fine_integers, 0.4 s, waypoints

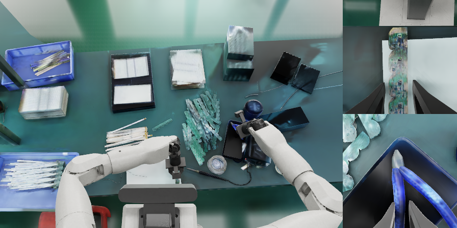R 618 -413 64, 33 20 -92, 43 -90 -4, 16. L 388 -62 19, -48 -8 -87, -7 100 -5, 32. Camera 32 -32 1368, 47 0 -88, -1 -100 0
61812,-41297,6399,-28919,-6403,-5555,1627,38771,-6224,1876,804,-26374,901,3241

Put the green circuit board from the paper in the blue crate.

61620,-41281,6036,-29022,-6490,-5556,0,38334,-6445,1278,904,-26300,1074,1582
